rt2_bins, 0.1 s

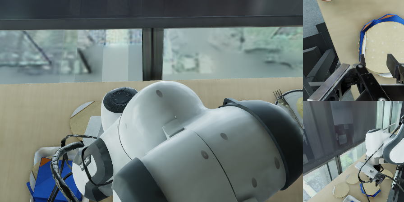R 465 236 104, -3 -1 -100, 97 -23 -3, 40. Camera -10 190 1211, 53 0 -85, -1 -100 0

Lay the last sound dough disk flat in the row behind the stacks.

0 127 126 128 128 127 125 141
